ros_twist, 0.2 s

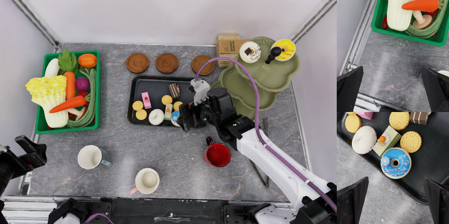R 358 -74 97, 47 55 -69, 56 -79 -25, 91. L 195 420 222, 73 28 -62, 35 -94 0, 92. Camera 150 2 766, 31 0 -95, 2 -100 0

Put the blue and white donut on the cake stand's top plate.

right_twist: {linear: {x: 0.007, y: 0.015, z: -0.031}, angular: {x: 0.00, y: 0.00, z: 0.00}}
right_gripper: {position: 0.091}
left_twist: {linear: {x: 0.000, y: 0.000, z: 0.000}, angular: {x: 0.00, y: 0.00, z: 0.00}}
left_gripper: {position: 0.092}
